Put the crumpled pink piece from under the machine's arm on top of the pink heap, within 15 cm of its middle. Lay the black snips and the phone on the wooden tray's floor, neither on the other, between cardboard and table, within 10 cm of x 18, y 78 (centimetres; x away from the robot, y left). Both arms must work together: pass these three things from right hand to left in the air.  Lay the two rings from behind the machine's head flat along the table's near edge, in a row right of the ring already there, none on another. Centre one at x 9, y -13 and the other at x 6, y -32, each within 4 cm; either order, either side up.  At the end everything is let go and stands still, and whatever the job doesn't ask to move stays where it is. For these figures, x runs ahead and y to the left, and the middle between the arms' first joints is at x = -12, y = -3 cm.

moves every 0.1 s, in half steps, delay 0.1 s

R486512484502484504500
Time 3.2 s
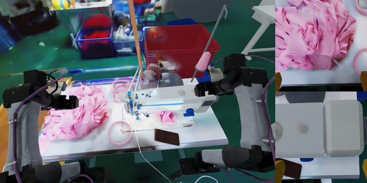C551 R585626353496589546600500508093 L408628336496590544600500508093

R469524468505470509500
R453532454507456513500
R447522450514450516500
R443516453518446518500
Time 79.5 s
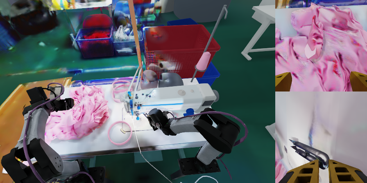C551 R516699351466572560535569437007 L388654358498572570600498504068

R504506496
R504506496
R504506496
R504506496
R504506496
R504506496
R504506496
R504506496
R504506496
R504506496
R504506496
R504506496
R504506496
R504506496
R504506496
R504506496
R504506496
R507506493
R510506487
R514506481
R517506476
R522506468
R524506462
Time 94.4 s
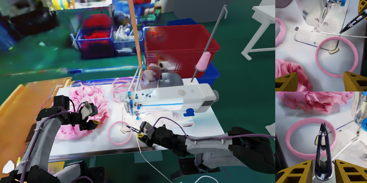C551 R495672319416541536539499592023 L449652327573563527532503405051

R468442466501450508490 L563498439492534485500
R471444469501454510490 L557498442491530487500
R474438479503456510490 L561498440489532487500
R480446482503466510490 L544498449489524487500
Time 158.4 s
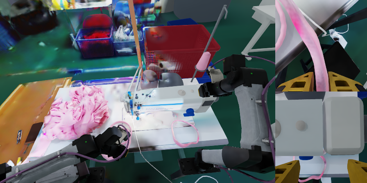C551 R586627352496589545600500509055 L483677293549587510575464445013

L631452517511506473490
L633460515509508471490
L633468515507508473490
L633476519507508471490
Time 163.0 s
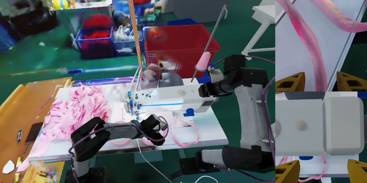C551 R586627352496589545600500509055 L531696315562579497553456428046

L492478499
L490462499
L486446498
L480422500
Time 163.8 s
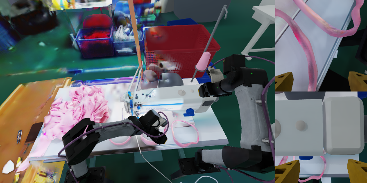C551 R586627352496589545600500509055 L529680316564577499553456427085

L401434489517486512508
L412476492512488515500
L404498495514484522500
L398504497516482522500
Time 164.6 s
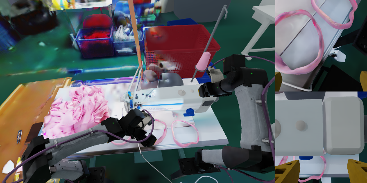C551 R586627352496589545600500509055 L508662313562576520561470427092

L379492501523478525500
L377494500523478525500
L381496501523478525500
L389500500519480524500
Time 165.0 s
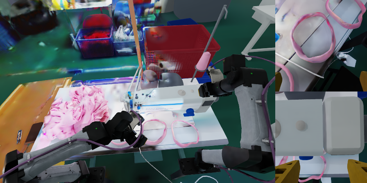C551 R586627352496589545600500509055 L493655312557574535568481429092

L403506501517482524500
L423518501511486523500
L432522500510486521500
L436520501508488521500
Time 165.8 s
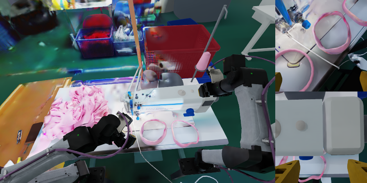C551 R586627352496589545600500509055 L483651312550573545573492432092

L448516500506490515500
L448518500506490515500
L454520501504490515500
L458522501504490515500
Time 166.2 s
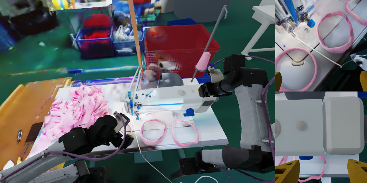C551 R586627352496589545600500509055 L480650312549573547574493433092

L464524502502492514500
L466524502502492514500
L468524500503492512500
L468522500503492512500
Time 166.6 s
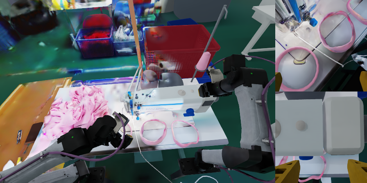C551 R586627352496589545600500509055 L479651312547574549575496434092

L472518501501494510500
L482510502501496506500
L492506501
L498504500
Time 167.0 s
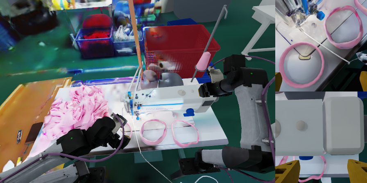C551 R586627352496589545600500509055 L476653312543575550577499436092

hold
hold
hold
hold
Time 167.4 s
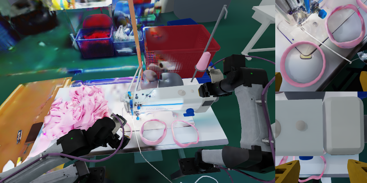C551 R586627352496589545600500509055 L475653312542575550577499436092

hold
hold
hold
hold
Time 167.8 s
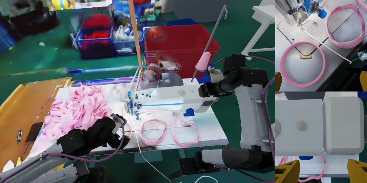C551 R586627352496589545600500509055 L475653312542575550577499436092

hold
hold
hold
hold
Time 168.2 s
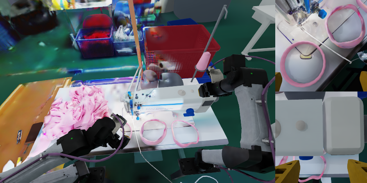C551 R586627352496589545600500509055 L475653312542575550577499436092

hold
hold
hold
hold
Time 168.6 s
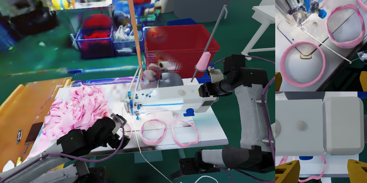C551 R586627352496589545600500509055 L475653312542575550577499436092

done
